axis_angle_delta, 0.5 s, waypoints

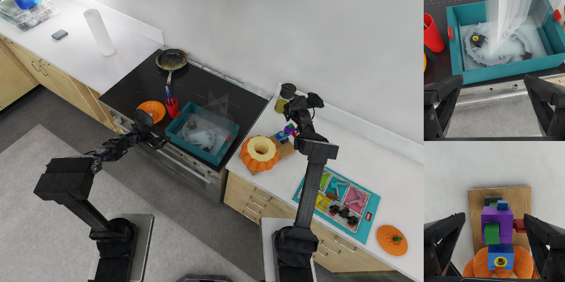R 558 -402 160, 12 -23 -97, -88 -48 0, 74. L 427 208 250, 61 -51 -60, -64 -77 0, 78. Camera -99 -23 1082, 51 2 -86, 5 -100 1

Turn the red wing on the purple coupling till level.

right position: -1.2 2.5 -0.1; rotation: -0.47 -0.46 0.75 1.5; gripper: 7.5
left position: 0.0 0.0 0.0; rotation: 0.91 0.36 0.21 0.1; gripper: 7.8
